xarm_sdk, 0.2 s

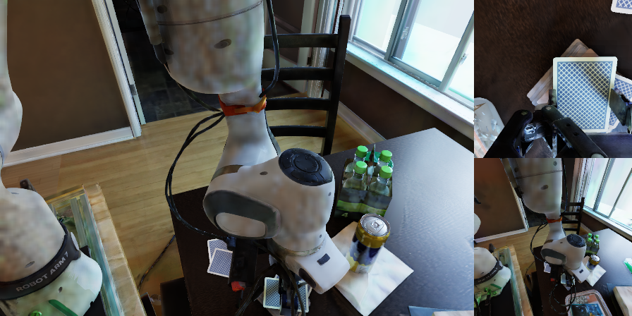R 365 -204 24, 0 -1 -100, 63 77 -1, 59. Camera 149 -400 623, 38 66 -65, 85 -53 -3
arm.set_servo_cartesian([365.1, -203.9, 24.3, -179.7, 0.1, 140.7])
arm.set_gripper_position(576)

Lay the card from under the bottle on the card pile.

arm.set_servo_cartesian([362.2, -202.1, 24.5, -179.6, -0.2, 140.6])
arm.set_gripper_position(480)
